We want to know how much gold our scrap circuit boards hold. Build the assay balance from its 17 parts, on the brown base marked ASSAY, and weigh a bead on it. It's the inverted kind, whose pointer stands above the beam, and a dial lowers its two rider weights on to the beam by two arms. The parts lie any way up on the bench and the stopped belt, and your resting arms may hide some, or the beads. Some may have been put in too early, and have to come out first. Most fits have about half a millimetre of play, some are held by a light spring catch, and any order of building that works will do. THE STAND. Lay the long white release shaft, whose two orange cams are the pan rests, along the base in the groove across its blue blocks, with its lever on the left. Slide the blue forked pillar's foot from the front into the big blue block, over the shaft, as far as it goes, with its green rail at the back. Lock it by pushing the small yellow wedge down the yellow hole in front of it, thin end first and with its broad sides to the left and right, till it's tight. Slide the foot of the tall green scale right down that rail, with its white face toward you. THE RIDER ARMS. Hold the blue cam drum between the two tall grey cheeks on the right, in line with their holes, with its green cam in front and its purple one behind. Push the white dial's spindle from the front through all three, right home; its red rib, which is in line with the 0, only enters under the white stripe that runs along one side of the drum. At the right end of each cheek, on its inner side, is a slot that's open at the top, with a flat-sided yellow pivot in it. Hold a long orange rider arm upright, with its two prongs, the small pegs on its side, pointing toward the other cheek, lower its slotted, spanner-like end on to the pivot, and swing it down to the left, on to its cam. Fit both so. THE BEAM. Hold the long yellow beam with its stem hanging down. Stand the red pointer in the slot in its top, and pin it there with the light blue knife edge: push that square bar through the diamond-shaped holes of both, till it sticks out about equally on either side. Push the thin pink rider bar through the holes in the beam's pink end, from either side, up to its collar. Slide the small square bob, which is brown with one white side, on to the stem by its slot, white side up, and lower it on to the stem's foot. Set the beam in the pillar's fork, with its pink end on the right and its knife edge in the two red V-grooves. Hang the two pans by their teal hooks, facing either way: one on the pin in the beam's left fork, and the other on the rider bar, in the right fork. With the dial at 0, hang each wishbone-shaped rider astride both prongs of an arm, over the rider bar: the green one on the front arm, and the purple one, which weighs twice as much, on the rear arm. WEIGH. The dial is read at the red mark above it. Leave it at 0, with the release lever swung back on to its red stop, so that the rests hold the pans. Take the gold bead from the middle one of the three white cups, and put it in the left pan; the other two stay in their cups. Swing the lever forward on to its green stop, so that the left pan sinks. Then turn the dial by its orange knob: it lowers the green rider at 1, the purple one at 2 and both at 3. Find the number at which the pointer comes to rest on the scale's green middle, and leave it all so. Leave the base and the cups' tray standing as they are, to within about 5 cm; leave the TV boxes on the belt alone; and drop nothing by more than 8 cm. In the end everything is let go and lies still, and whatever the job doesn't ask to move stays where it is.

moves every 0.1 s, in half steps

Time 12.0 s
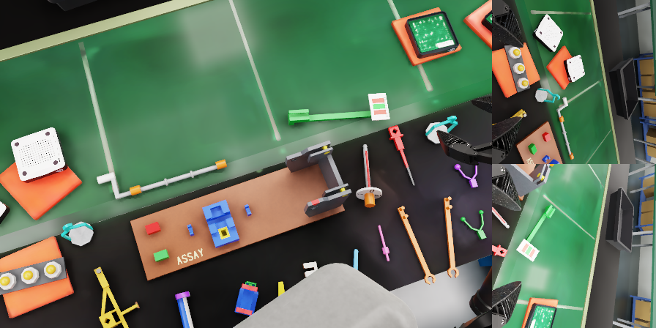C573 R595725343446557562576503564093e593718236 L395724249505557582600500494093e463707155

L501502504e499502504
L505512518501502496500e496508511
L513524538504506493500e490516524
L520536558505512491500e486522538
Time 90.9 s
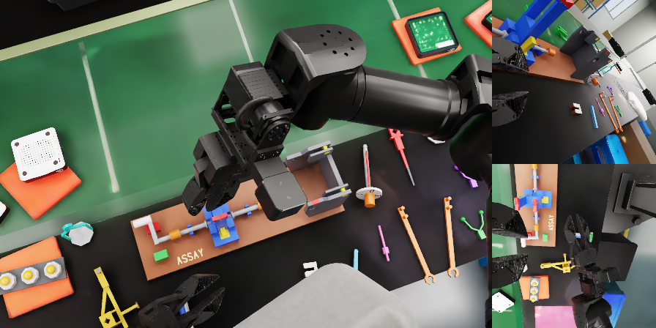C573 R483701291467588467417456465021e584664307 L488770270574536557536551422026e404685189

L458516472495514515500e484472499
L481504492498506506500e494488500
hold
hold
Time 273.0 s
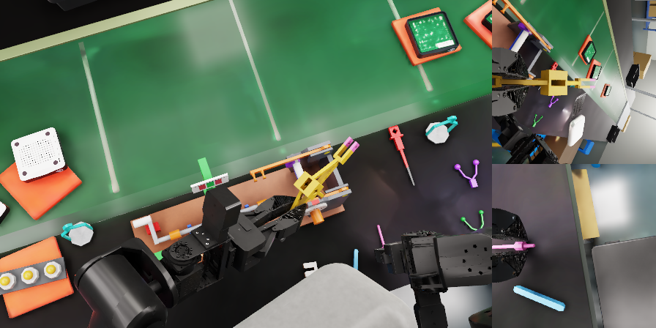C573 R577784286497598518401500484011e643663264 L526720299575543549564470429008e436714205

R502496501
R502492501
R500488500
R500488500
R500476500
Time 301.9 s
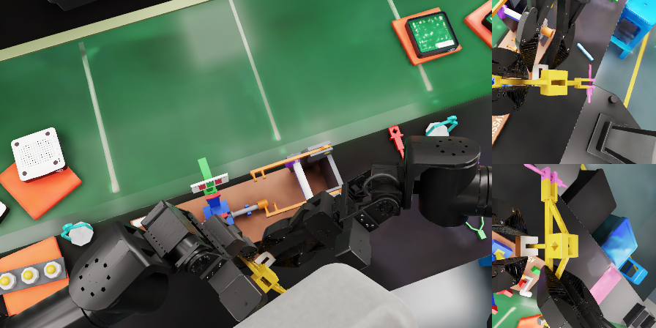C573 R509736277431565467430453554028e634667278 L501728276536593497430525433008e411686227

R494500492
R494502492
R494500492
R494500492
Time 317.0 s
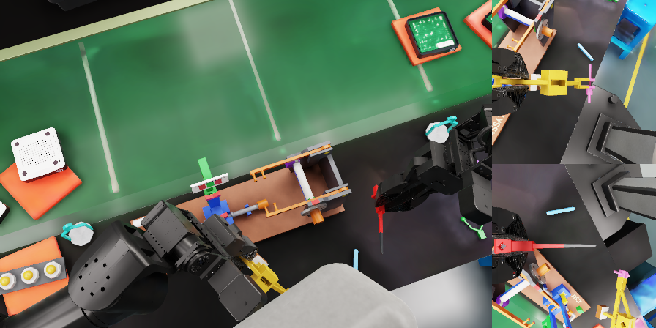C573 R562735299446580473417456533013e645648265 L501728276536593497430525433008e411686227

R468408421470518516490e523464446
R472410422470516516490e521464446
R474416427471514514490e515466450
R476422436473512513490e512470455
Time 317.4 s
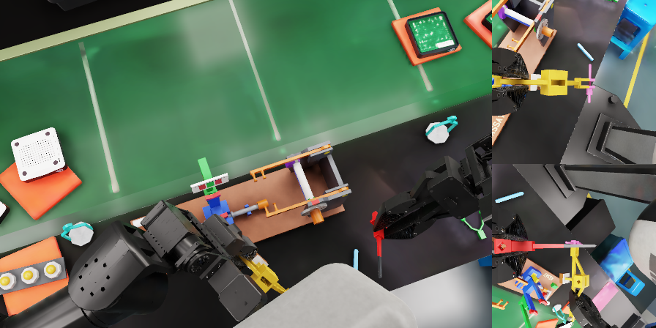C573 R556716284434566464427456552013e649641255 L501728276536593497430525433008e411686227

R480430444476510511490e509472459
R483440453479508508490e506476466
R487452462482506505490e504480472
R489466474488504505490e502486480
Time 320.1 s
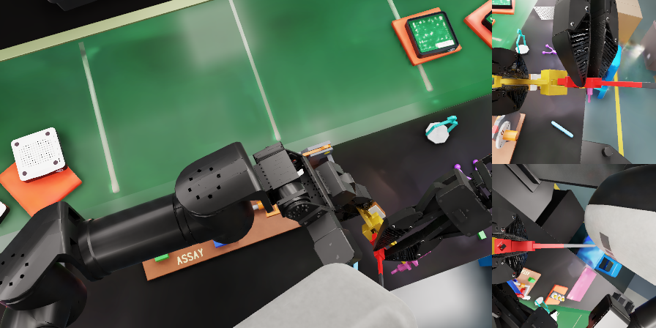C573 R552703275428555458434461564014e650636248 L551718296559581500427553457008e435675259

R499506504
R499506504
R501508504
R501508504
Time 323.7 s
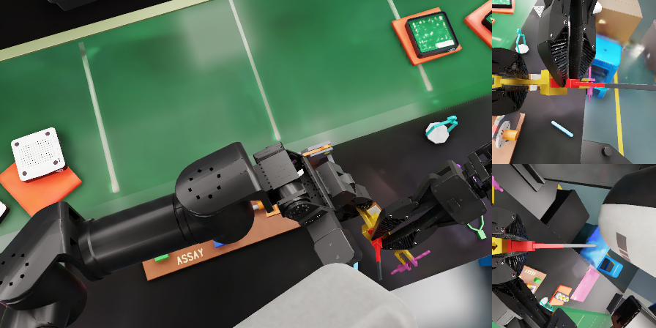C573 R553709280428555458433461563014e649641254 L551718296559581500427553457008e435675259

R500500500
hold
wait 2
R500500500500500500517
R500500500500500500517
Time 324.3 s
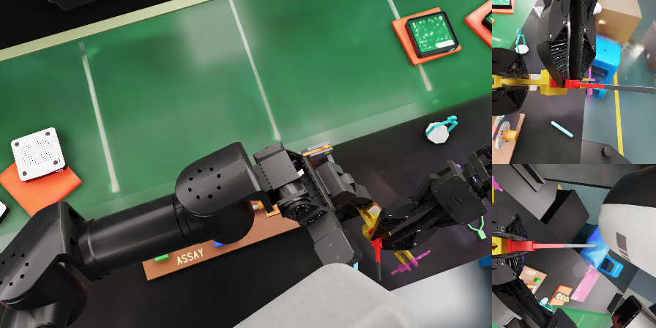C573 R553709280428555458433461563015e649640254 L551718296559581500427553457008e435675259

R499500502500500500515
R500500500500500500506
hold
hold
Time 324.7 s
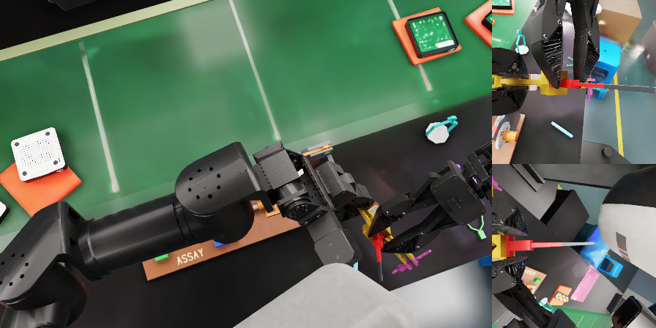C573 R553709280428555458433461563029e649641254 L551718296559581500427554457008e435675259

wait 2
R507496504
R512492508
R517488514
R521484515
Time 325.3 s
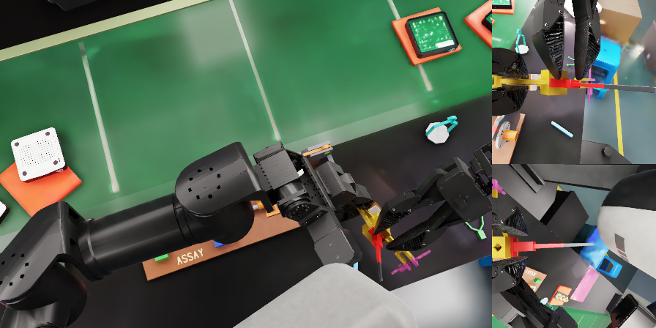C573 R556708281428555457433461563029e649640254 L551718296559581500427553457008e435675259

R522482517
R522482517
R511468512
R503452505
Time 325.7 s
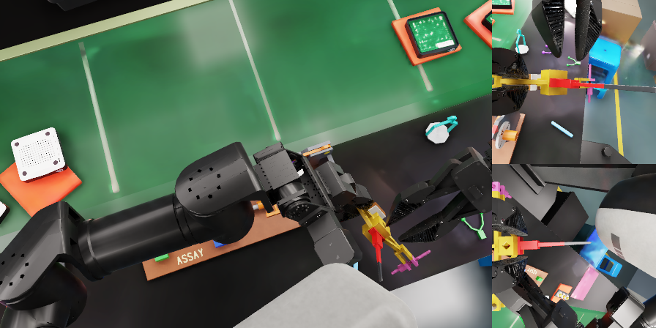C573 R559702283428555457433462564029e649638252 L551718296559581500427553457008e435675259

R497442501
R499444502
R499466502
R499490502
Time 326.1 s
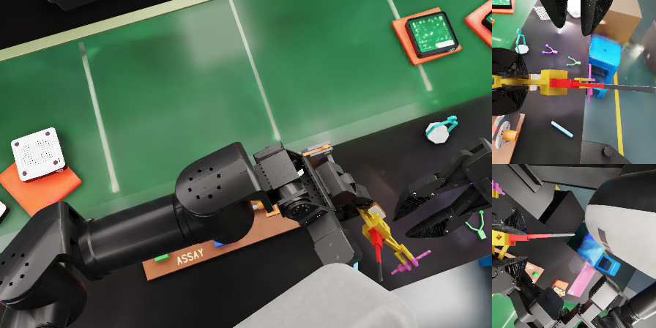C573 R559694283428555458433461564029e650636248 L551718296559581500427553457008e434675259

hold
hold
L484506497496500499493e486504490
L442518484485498493493e453516462
L392532469474494488493e414528425
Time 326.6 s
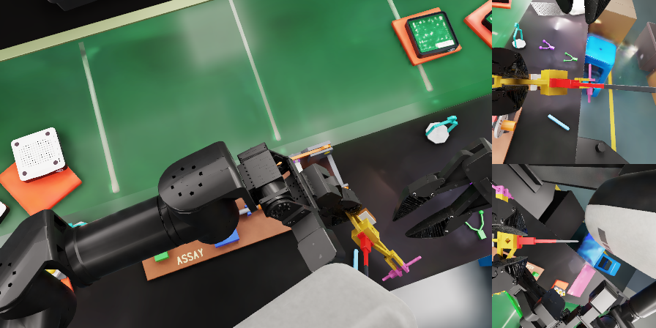C573 R559694283428555458433461564029e650636248 L544721293561579495429552453008e428677254

L361534455470490482493e396530395
L358526444470490480493e401520381
L378516448476490482493e420506394
L421506463485492489493e451498428
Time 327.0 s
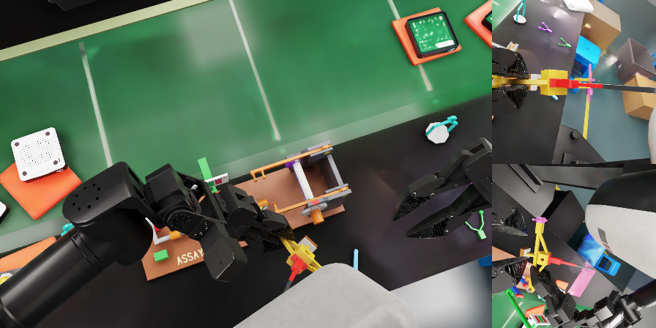C573 R559694283428555458433461564029e650636248 L518725283571569485438550439008e411680235

L467500484495496496493e480498469
L495496494
L501496496
hold
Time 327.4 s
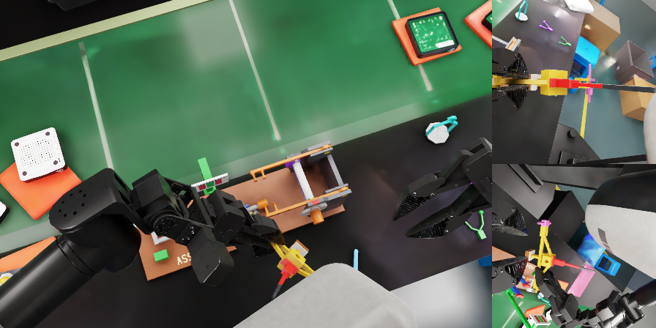C573 R559694283428555458433461564029e650636248 L516725282572568485439550438008e409680231

hold
L488504498495498496493e495502490
L454518492485488493493e480500462
L408538486474474490493e464492428
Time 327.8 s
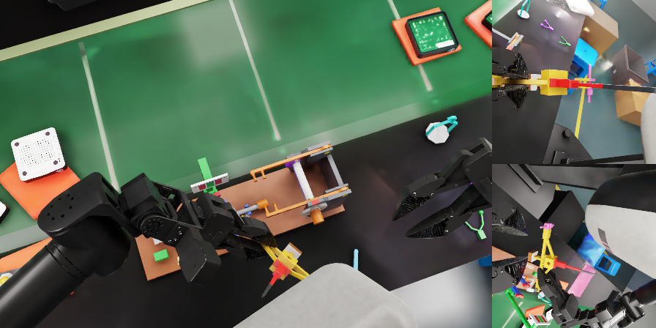C573 R559694283428555458433461564029e650636248 L513726281574565484442549434008e407680228

L369548478466464487493e453482402
L345548473464458489493e455470390
L336542468468454490493e459458389
L343530466475454492493e469450398
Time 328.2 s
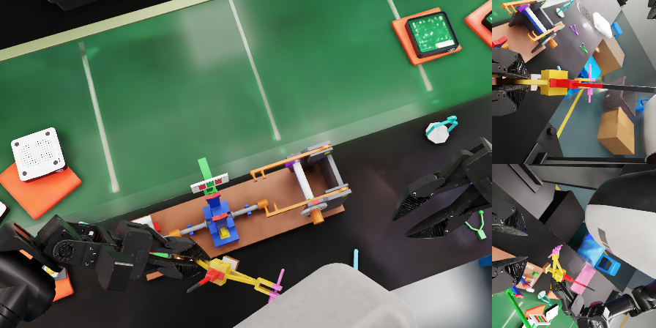C573 R559694283428555458433461564029e650636248 L480735275584554494473533410008e398673206

L367520469482462497493e479452420
L416508480490478497493e489468455
L467502492496492499493e496488484
L495500496
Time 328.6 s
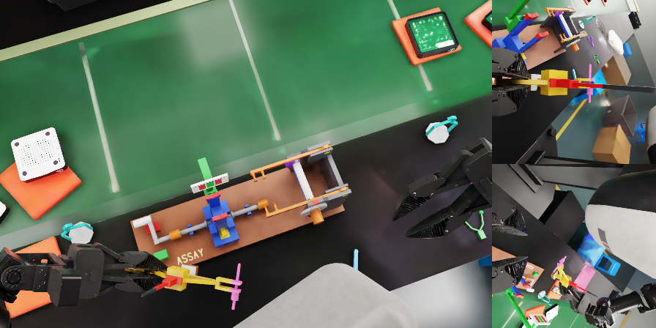C573 R559694283428555458433461564029e650636248 L465737271585552503486528405008e395668196

hold
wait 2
R501506498501498498500e499502504
R502528494500496494500e498508512
R503558490500492485500e497514524
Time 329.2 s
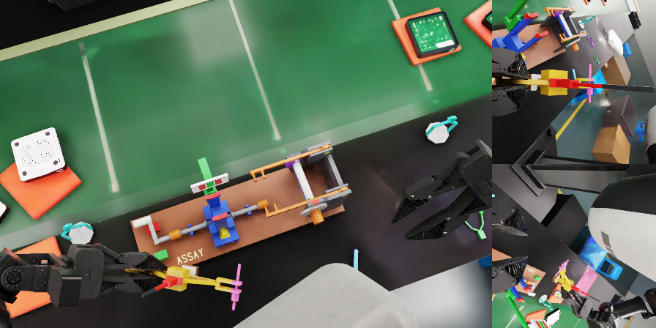C573 R559698283431558456430463562029e649637250 L465737271585552502486528405008e395668196

R506584487500488479500e493522536
R509604486501484475500e490530545
R513620485504480472500e486538552
R517630486507478471500e483542555
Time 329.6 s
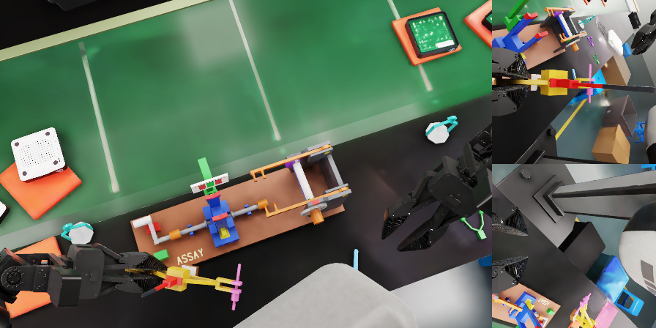C573 R562721280450572451417476550029e647643259 L465736271585552502486527405008e395668196

R516634488509478469500e478546556
R517636493513476471500e475552555
R513632498516474474500e469554553
R509624505518476474500e466556548
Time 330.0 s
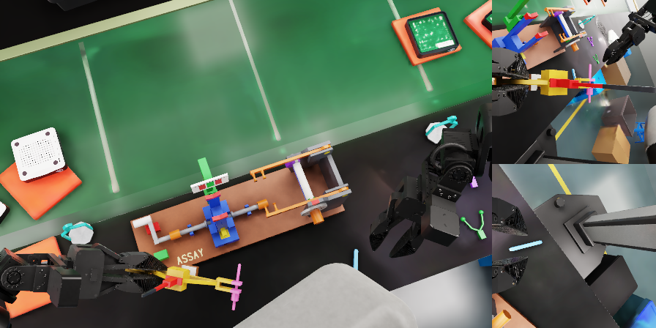C573 R565746280473584454407489534029e643652269 L465736271585552502486527405008e395668196

R500614508519476479500e466558544
R492600512522478484500e465554537
R487588515521480488500e466548529
R484574512518482491500e470544524
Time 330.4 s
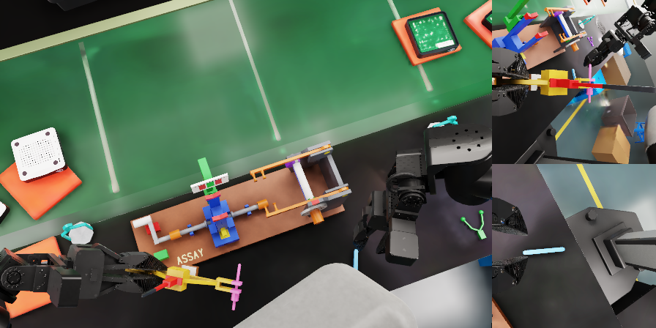C573 R564769285493594468401498516029e635664278 L465736271585552502486527405008e395668196

R484558512516486495500e474536517
R485542508511490497500e482526511
R491526503507494498500e487516507
R498512499e495508503
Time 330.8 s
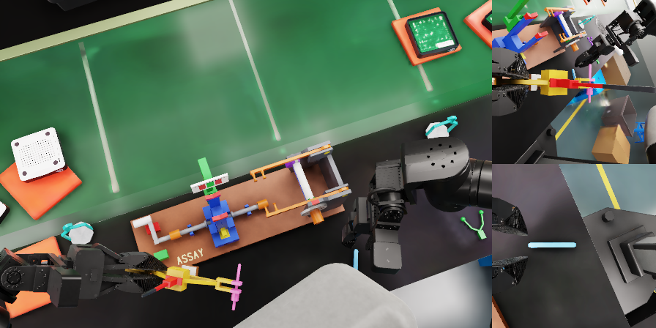C573 R561776287497597475400499510029e631669280 L465736271585552502486528405008e395668196

R501504496
R501502496
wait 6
R501504498500500500495
R501506498498500499495
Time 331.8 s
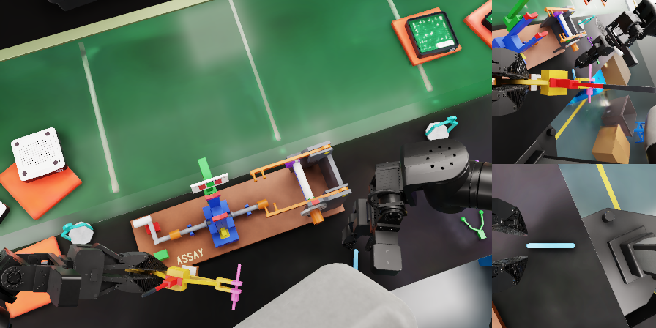C573 R561777287497597475400499509027e631669280 L465736271585552502486528405008e395668196

R501508496
R501510496
R501510496
R501510496
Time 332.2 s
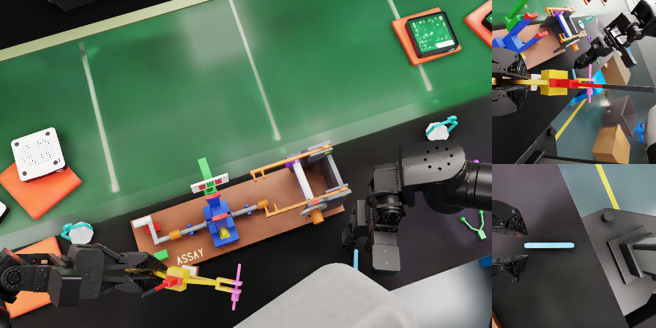C573 R561778286497597475400500509025e630670280 L465736271585552502486528405008e395668196

R501510496
R501512496
R503510499
R503510497
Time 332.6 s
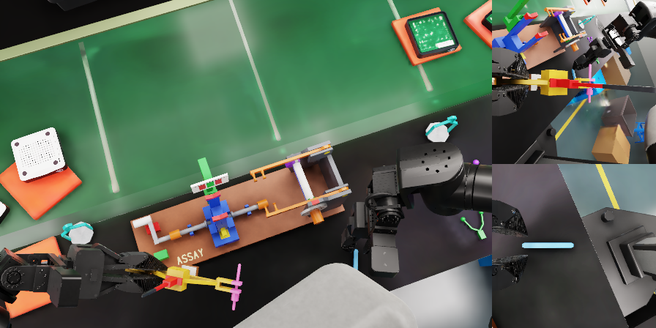C573 R561780286497597475400500509025e630671280 L465736271585552502486528405008e395668196

R501510496
R501510496
R501510498
R503512499
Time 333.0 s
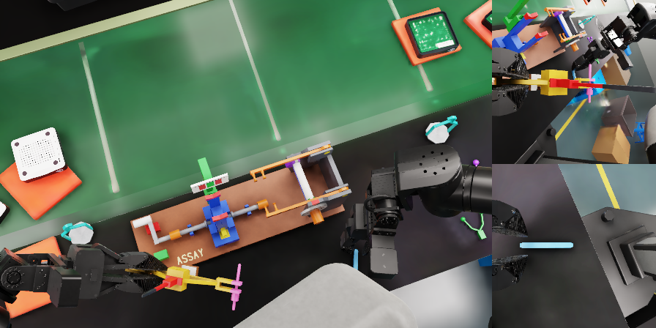C573 R561782285497597475400499509025e630672281 L465736271585552502486528405008e395668196

R501512496
R503506497
R501506496
R503508499
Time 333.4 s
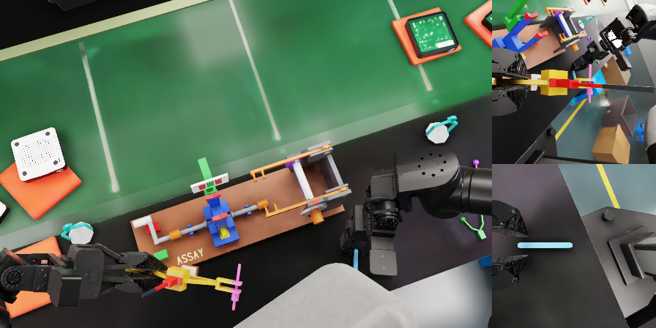C573 R561783285497597475400499509025e629672281 L465736271585552502486528405008e395668196

R503508499
R503504499
hold
hold
hold
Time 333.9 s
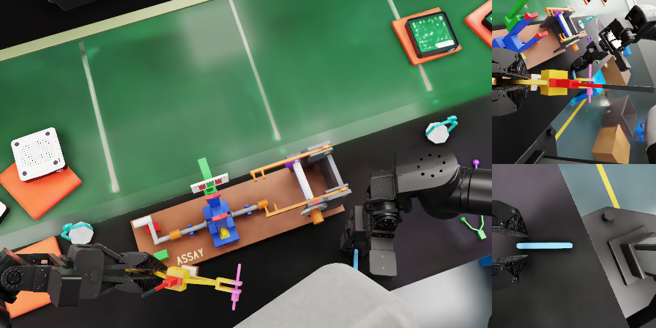C573 R561784285497597474400500509025e629673281 L465736271585552502486528405008e395668196

R500502500500500500475
R500500500500500500475
R500500500500500500485
R500500500500500500494
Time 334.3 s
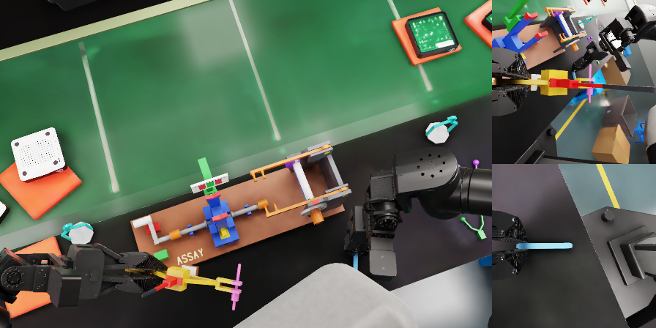C573 R561784285497597474400500509007e629673281 L465736271585552502486528405008e395668196

R500500500500500500494
R500500500500500500494
R500492500
R500484500
R501448503
R501416504
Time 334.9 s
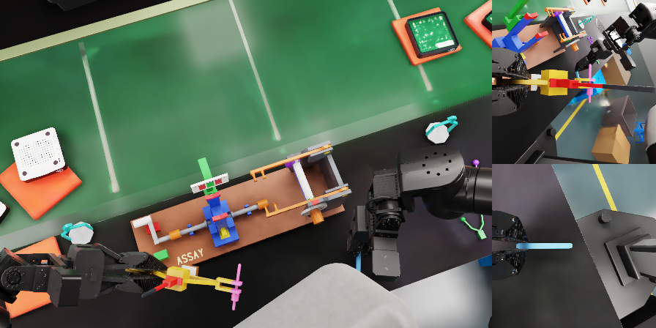C573 R561777284498596473400500509007e631670280 L465736271585552502486528405008e395668196

R496402507
R496402507
R496402507
R498402508
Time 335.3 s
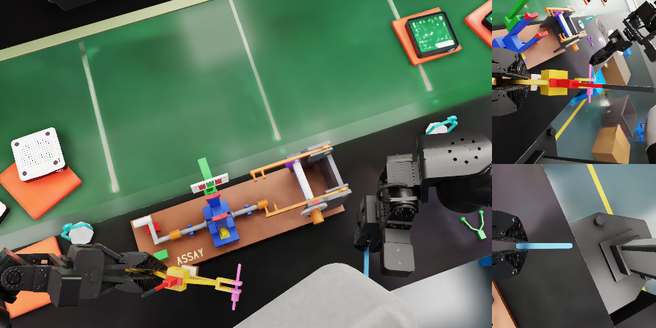C573 R561757284498596473400500509007e636661277 L465736271585552502486528405008e395668196

R498402508
R498402508
R498442508
R498482508
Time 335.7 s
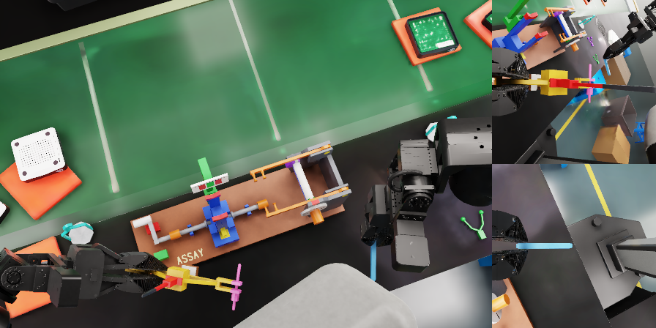C573 R561743284497597474400500509007e639655275 L465736271585552502486528405008e395668196

hold
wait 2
R488498505502500501493e496504505
R451500516506500506493e482516524
R398500531514498517493e461530546
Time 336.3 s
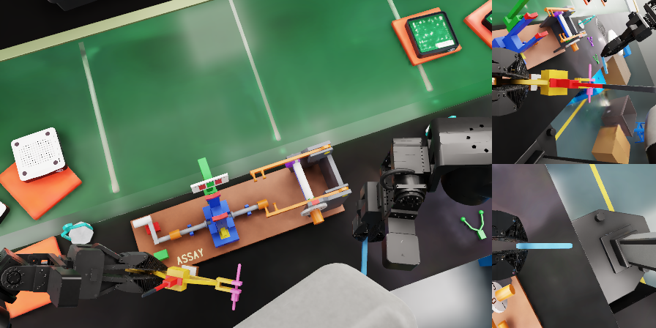C573 R557743286496597476401498510007e638657277 L465736271585552502486528405008e395668196

R353492541518498522493e439538563
R320480541521498527493e418542577
R299464534525496533493e400538580
R292446524525496535493e388528576
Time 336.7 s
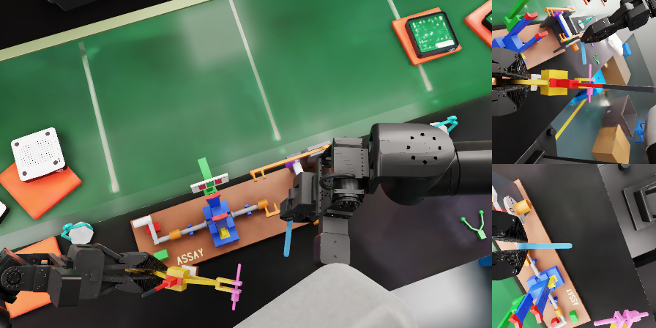C573 R516738296473596494404474508007e619665293 L465736271585552502486528405008e395668196

R295430506525494535493e380518570
R314424493523494534493e384508556
R343426479518492531493e397500541
R384440477514494523493e418496529
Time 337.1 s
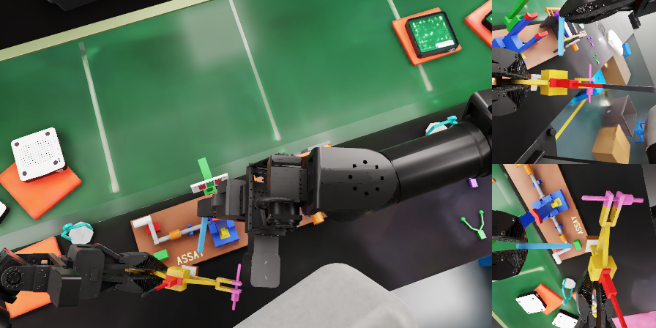C573 R483725296453588506412453501007e599667303 L465736271585552502486528405008e395668196

R431462485509496513493e449496516
R474486490e479498506
R494498500
hold
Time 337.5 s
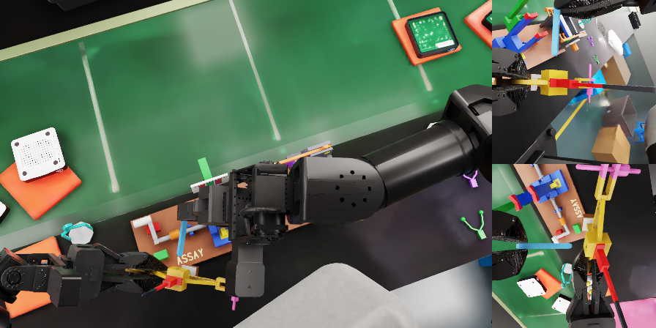C573 R475720293448585508414448497007e593666305 L465736271585552502486528405008e395668196

hold
hold
hold
L501502503
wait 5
R499500496
R500502494
R501504490498500499493
R502506488
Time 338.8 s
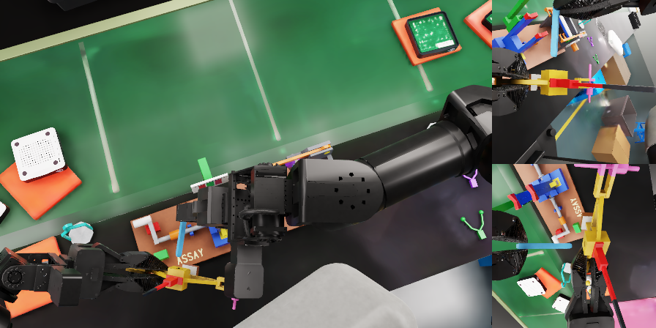C573 R474720293448585509415448497007e592667305 L466737271585552502486528405008e395668196

R502506488496500499493
R502506488
R502506488496498499493
R502504488
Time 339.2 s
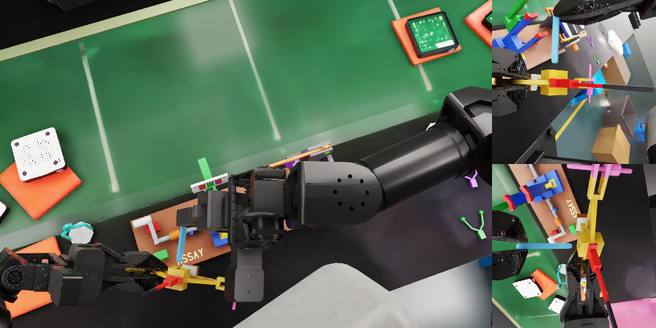C573 R475721291449586507414449497007e592667305 L466737271585552502486528405008e395668196

R501504490
R499504489
R499504489
R502502494
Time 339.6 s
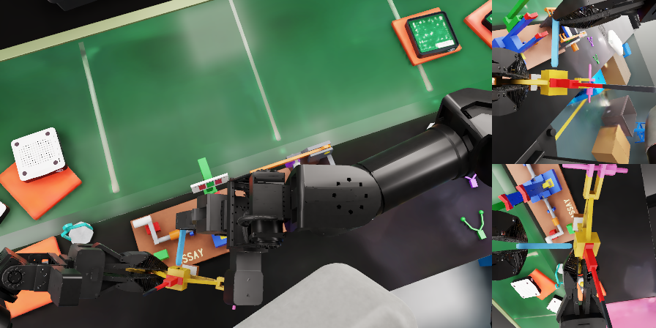C573 R474721290449586506414449498007e591668305 L466737271585552502486528405008e395668196

R503502497
hold
hold
hold
hold
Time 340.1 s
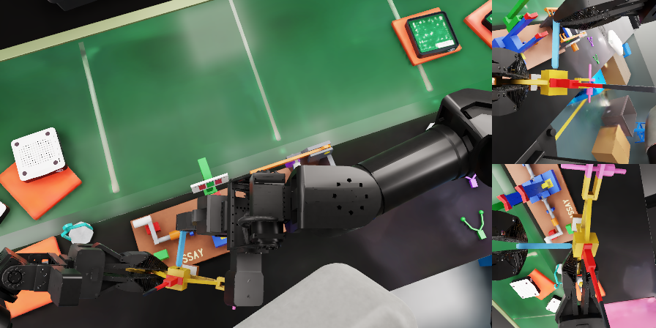C573 R474722289449586506414449497007e591668305 L466737271585552502486528405008e395668196

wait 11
R499502497
R498504493
R498502493
R497502489
